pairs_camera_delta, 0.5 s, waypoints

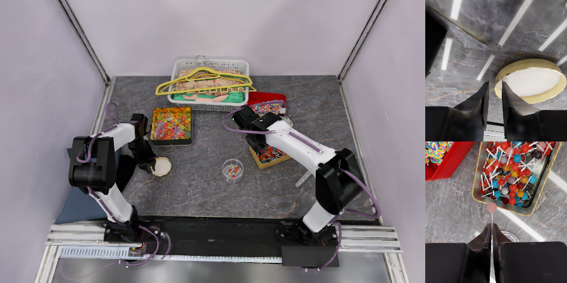R 166 9 975, 32 2 95, 58 78 -22, 1. L -251 108 1070, 4 50 86, 91 -38 18, 15. Camera 989, -4 -50 -87

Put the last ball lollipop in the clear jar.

R: position x=-81 y=+55 z=-22 rotation rx=-7.1 ry=-9.6 rz=-18.9 grip=-1 | L: position x=+0 y=+0 z=+0
